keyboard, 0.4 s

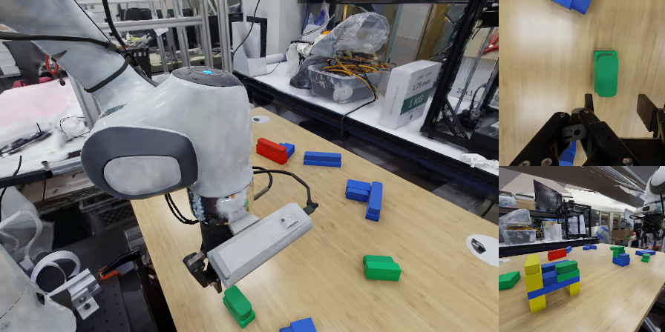R -52 408 266, -2 100 -1, -79 -2 -61, 51. Camera 508, -3 56 83, 100 5 0

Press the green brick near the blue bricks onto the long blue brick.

> d2 f9 s4
